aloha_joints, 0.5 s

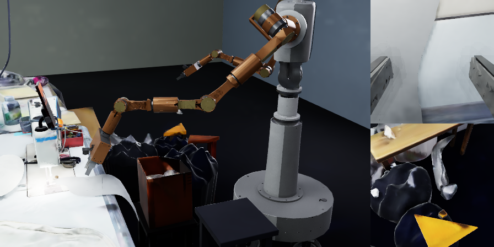R joints 116 -89 -69 -80 12 52 -8, 745 -421 105, 81 2 -58, 2 -100 0, 84. L joints 50 68 -109 -41 -7 61 -17, 698 848 33, 42 27 -87, 53 -85 0, 50. Base. Head 36 50. Camera -125 2131 761, 29 -89 -34, -95 -31 0
[0.876, 1.192, -1.910, -0.715, -0.114, 1.056, -0.304, 0.59, 2.026, -1.554, -1.198, -1.391, 0.202, 0.906, -0.146, 1.00, 0.000, 0.000, 0.000, 0.627, 0.872]

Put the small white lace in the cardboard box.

[0.875, 1.193, -1.910, -0.688, -0.113, 1.030, -0.303, 0.58, 2.026, -1.554, -1.198, -1.391, 0.202, 0.906, -0.146, 1.00, 0.000, 0.000, 0.001, 0.626, 0.872]
